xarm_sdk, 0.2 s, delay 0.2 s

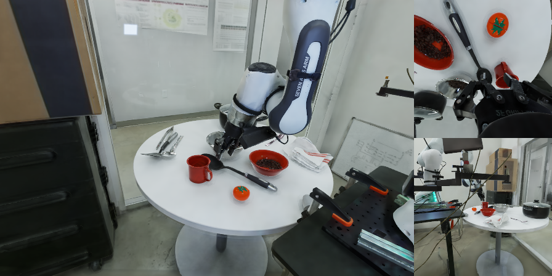R 520 139 123, 32 4 -95, -7 100 2, 50. Camera 33 550 506, 74 -50 -45, -55 -83 3
arm.set_servo_cartesian([520.2, 139.1, 123.0, 179.0, 18.9, -176.4])
arm.set_gripper_position(517)

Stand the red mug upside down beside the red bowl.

arm.set_servo_cartesian([522.6, 167.3, 124.0, 180.1, 18.7, -167.7])
arm.set_gripper_position(562)
